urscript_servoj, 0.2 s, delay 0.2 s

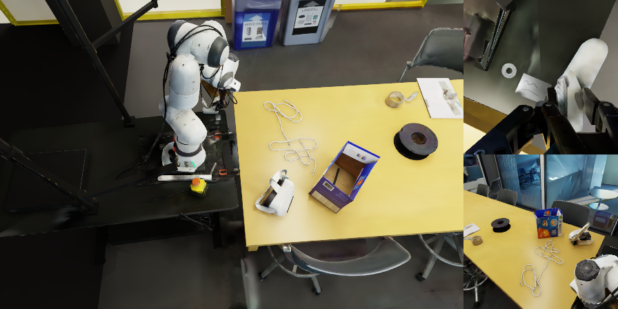R joints 34 12 25 -155 8 151 25, 137 302 85, -28 -13 -95, -43 90 0, 29. Camera 148 -702 1449, 4 45 -89, 100 -8 0
servoj([0.5916, 0.2174, 0.4332, -2.7056, 0.1481, 2.6380, 0.4407])
rq_move(166)

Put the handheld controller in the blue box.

servoj([0.5739, 0.1001, 0.4554, -2.7116, 0.2076, 2.5310, 0.3991])
rq_move(254)
